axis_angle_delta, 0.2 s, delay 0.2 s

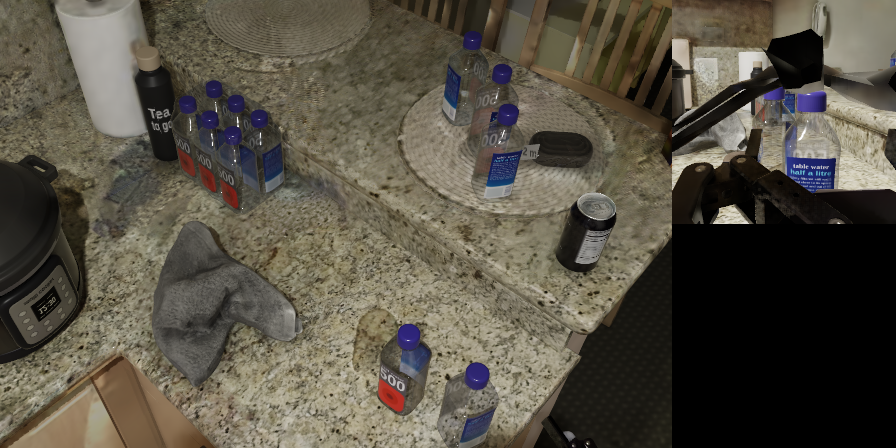R 457 -239 153, 50 85 18, 86 -51 0, 88. Camera 4 -232 985, 59 32 -74, 48 -88 0

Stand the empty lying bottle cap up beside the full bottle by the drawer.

position: 0.1 0.0 -0.2; rotation: 0.04 0.99 0.10 0.1
